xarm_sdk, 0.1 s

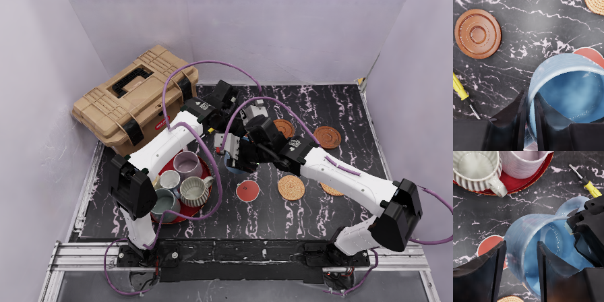R 244 21 204, 27 72 -64, 95 -11 28, 35. L 330 6 196, 23 -58 -78, -96 -26 -8, 7. Camera -172 28 947, 52 2 -86, 0 -100 -2
right.set_servo_cartesian([244.3, 21.2, 203.9, 156.5, -45.7, 100.5])
right.set_gripper_position(328)
left.set_servo_cartesian([329.8, 5.5, 195.8, -173.9, -38.1, -78.5])
left.set_gripper_position(62)

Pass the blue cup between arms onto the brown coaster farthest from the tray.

right.set_servo_cartesian([245.4, 21.1, 195.9, 156.9, -45.3, 100.2])
right.set_gripper_position(313)
left.set_gripper_position(0)
